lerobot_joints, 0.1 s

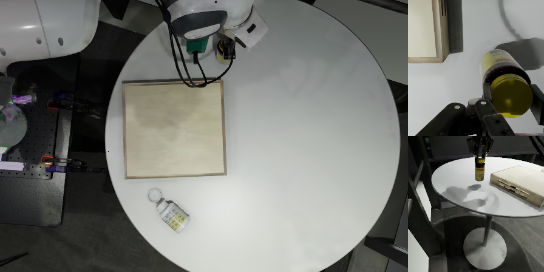R joints 12 41 10 -73 -6 113 18, 706 249 137, 2 0 -100, -10 99 0, 40. Camera 666 -72 996, -1 7 -100, 100 7 0
{"j1.pos": 12.3, "j2.pos": 40.8, "j3.pos": 10.1, "j4.pos": -72.9, "j5.pos": -5.6, "j6.pos": 113.0, "j7.pos": 17.8, "grip.pos": 45}

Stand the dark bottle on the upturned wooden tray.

{"j1.pos": 7.6, "j2.pos": 31.8, "j3.pos": 10.4, "j4.pos": -79.8, "j5.pos": -3.9, "j6.pos": 110.0, "j7.pos": 13.1, "grip.pos": 0}
